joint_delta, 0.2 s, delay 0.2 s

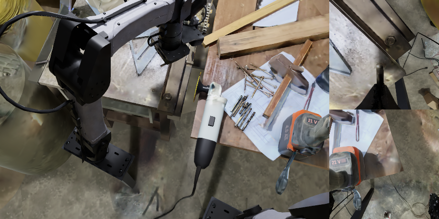R joints -41 90 110 -89 -17 -37, 273 -394 302, 44 2 -90, -1 -100 -2, 94. L joints -14 102 87 -75 -1 16, 315 153 127, -1 1 -100, -51 -86 -1, 6. Camera -70 -31 801, 33 17 -93, 46 -89 0

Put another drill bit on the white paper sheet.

L389567607464505317494
